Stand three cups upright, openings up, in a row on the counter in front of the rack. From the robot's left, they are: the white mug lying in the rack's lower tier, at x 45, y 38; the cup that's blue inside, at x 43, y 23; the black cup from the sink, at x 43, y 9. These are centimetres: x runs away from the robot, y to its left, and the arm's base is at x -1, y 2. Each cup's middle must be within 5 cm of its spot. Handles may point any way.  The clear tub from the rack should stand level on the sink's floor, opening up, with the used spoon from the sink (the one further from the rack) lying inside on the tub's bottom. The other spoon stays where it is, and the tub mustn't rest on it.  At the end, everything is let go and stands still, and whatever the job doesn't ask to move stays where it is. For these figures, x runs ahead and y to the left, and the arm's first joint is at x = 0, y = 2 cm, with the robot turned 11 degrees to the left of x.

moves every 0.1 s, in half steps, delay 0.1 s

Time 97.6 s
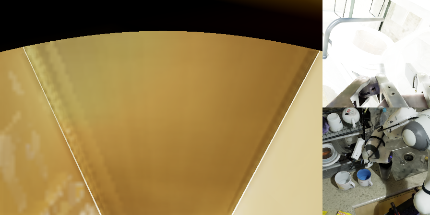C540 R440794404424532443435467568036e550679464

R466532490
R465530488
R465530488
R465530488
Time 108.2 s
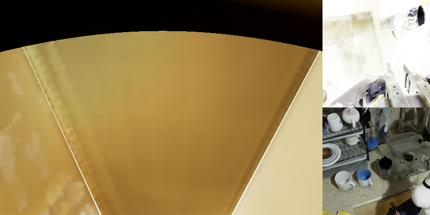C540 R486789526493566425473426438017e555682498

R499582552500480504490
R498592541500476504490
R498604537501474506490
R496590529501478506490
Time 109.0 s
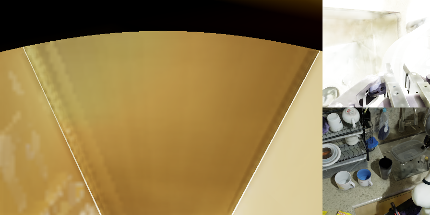C540 R487809534502568426485427433017e545695505

R495592512502478504490
R495582513502480504490
R496572515502482504490
R495564513502484504490
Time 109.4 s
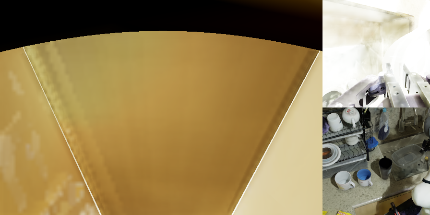C540 R487819534507569428490428431017e541701507

R495558513500486504490
R496552511500488504490
R496550511499488503490
R498548510499488503490
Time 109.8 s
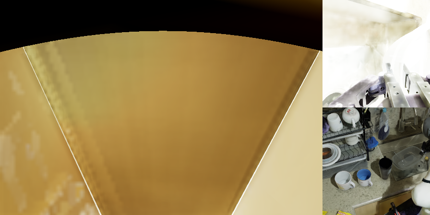C540 R487824534509570429493429430017e539704508

R496548511499488503490
R496548511500488504490
R496542511500490504490
R497536508497492504490
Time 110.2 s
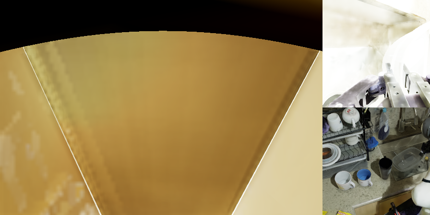C540 R487827534511570430494430429017e538706508

R497530508497492504490
R497528508497492504490
R497526508497492504490
R499526507497492504490
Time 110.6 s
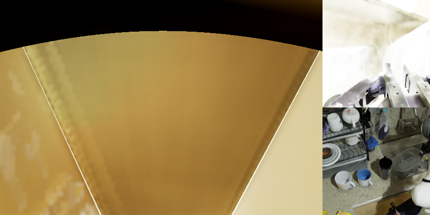C540 R487828534512570430495430429017e537707509

R499524507497494504490
R498518505
R499510503
hold
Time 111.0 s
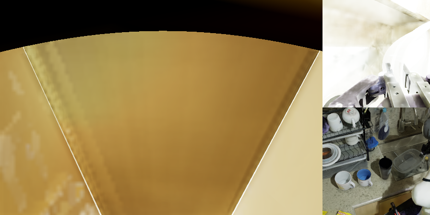C540 R487831535512569429498429430017e537709511

R499496498
R499494498
R501494497
R503494496
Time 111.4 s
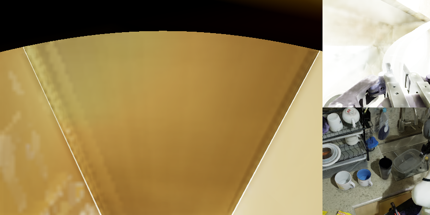C540 R486832536512570429499429430017e537710511

R503496496
R503496496
R503496496
R503496496
R503496496
R503496496
R503496496
R503496496
R503496496
R503496496
R503498496
R504498498
hold
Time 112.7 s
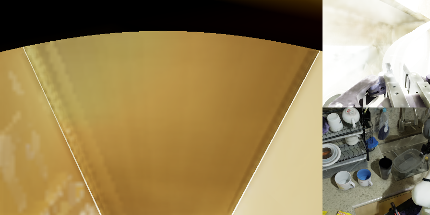C540 R486831535512570429499429430017e537710511

hold
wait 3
R497524504503502501490
R495548504505504502490
R494578505506506504490
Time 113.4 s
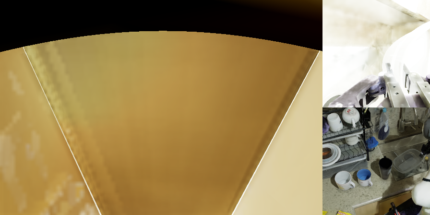C540 R487832535512570429498429430017e537710511

R491602504504506505490
R487588502502504504490
R484594499500504504490
R479598503499502507490
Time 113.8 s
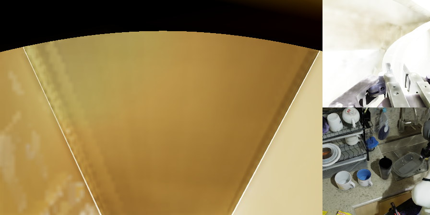C540 R489841535512571431495431428017e536713512

R475584508500502509490
R474590511498502510490
R475588512498502510490
R473586513495502509490
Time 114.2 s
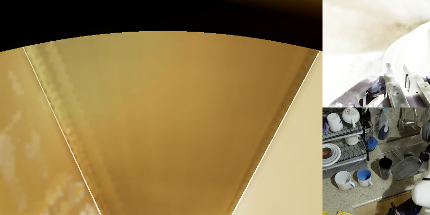C540 R489851534513572432495432427017e534719513

R473572513495502509490
R473566513496502511490
R473558513498502510490
R472554511498504510490
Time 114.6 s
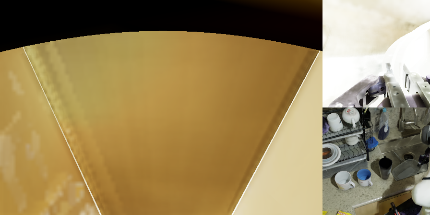C540 R489859534514572432495432427017e533725515

R473550509496504511490
R473542509496504511490
R476540510496504511490
R476540510498502510490
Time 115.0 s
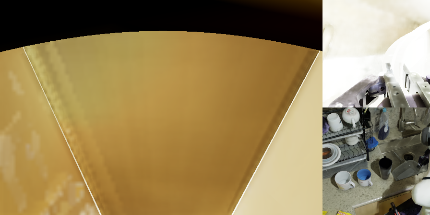C540 R489863534513572432495432427017e532728515

R476542510498502510490
R475542508498502510490
R477538507496502511490
R478532509496502511490
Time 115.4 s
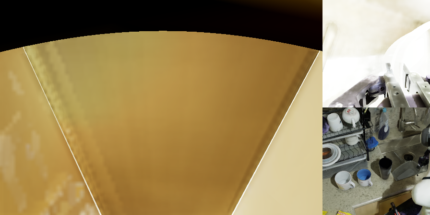C540 R489865535513572432495432427017e532730516

R478528509496504511490
R478524509496504511490
R478522509496504511490
R477522507498504510490
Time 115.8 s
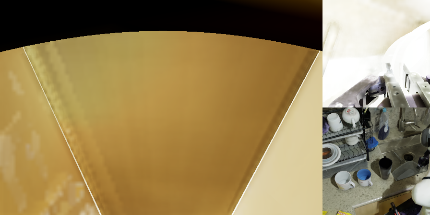C540 R488866535513572432495432427017e532732516

R481522507497502508490
R487516506
R493510504
R496502500
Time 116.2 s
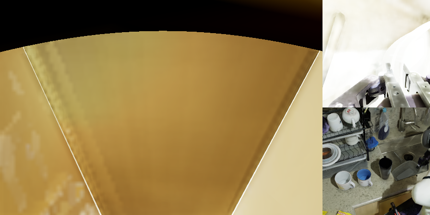C540 R486869536509572431497431428017e533734518

hold
hold
R503500496
R503500496
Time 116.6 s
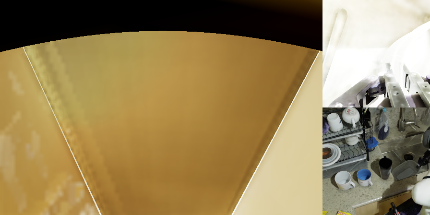C540 R485869536509571431498431428017e533735518

R503500496
R503500496
R503500496
R503500496
R503500496
R504500498
R504500498
R504500500
R504500500
R505500502
R505500502501500497518
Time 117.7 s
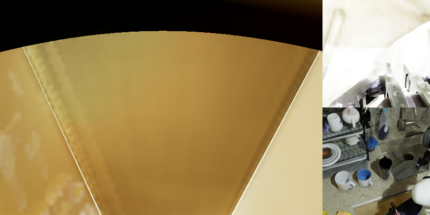C540 R485869535509571430498430428017e533735518

R505500502501500497518
R505500502502500499518
R504498503500500500510
R500494504
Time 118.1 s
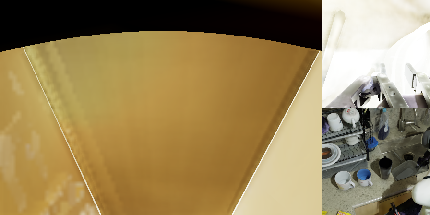C540 R486870535510571430496430428035e533735518

R497494504
R497494504
R496494502
R496494502
R496494502
R498494501
R496472515
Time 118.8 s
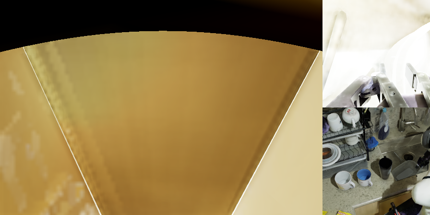C540 R486870536509571431496431428035e533735518

R495448531
R495432545513502494500
R496424555528506489500
R504432549536514482500
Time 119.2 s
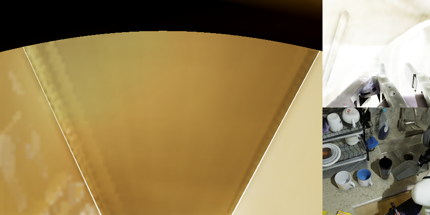C540 R485864541509573433496433426035e533732518

R514444538544518481500
R528460524544524481500
R538468519544528481500
R545476516544530481500
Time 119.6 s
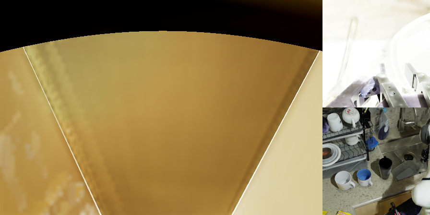C540 R483856549510584447484449415035e532722512

R548480517545532483500
R546486517546530484500
R545490516547528486500
R546496517548526488500
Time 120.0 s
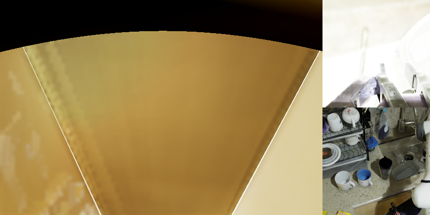C540 R487853554511593465467470410035e531713504

R544500516544524490500
R538500510534518492500
R529504506524514495500
R521508507519512497500
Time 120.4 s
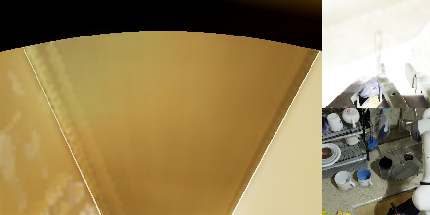C540 R490854557512598483456490411035e530709497

R517512507518510500500
R513514509516508501500
R511516508515508499500
R507518505513508500500
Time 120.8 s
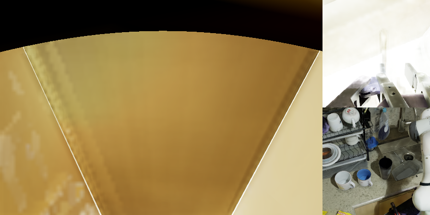C540 R491855558512599489452496412035e529708495

R506516504512506501500
R508516503509504500500
R510514502506502499500
R510514502
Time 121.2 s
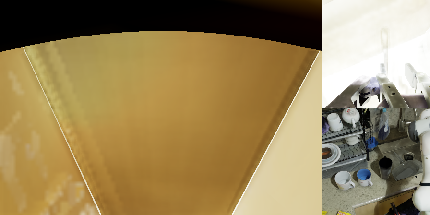C540 R491856559511599492451499413035e529708494

R510512502
R510512502
R507512501
R504508500
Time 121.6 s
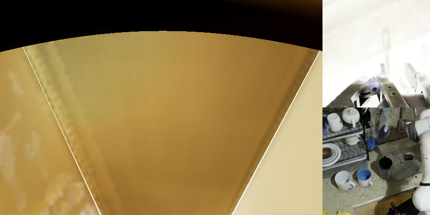C540 R492857559512599493450500413035e529708494

R502504499
hold
hold
hold
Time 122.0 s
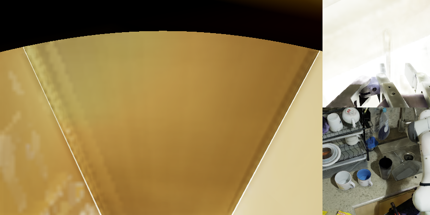C540 R492858559512599494450501413035e528709493

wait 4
R482522509498498501500
R466544517498494501500
R466542517
R457556521498494501500
R456560524496494502500
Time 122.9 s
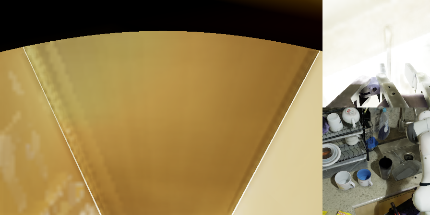C540 R490860560512599495451502413035e527712494

R455558526497494504500
R465546524495496503500
R472542520
R477538516
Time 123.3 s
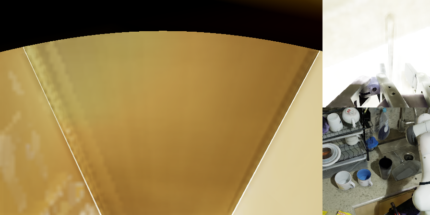C540 R486867562512599496453502412035e525719496

R478536511495498503500
R479534508495498503500
R483526506
R483526506
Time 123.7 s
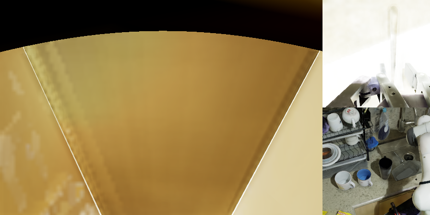C540 R485870563512599496454502411035e524723497

R486526507
R487528506
R487528506
R487524506
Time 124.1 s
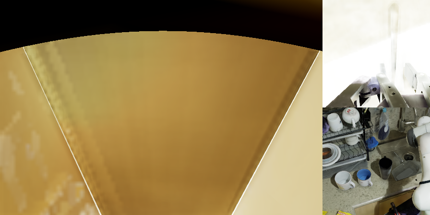C540 R484873564512599496454502411035e523725498

R487518506
R487514506
R487510506
R487510506
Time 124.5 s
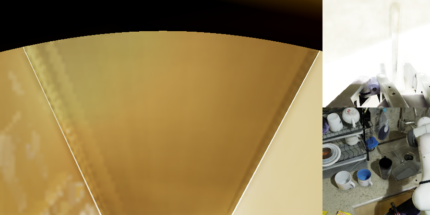C540 R485874564512599496454502411035e523726498

R487510506
R490508507
R495506504
R499504503
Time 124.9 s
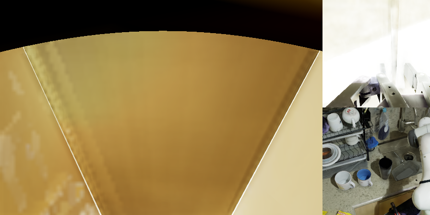C540 R483875564510599494453500412035e524727500

hold
hold
R503500496
R503498496
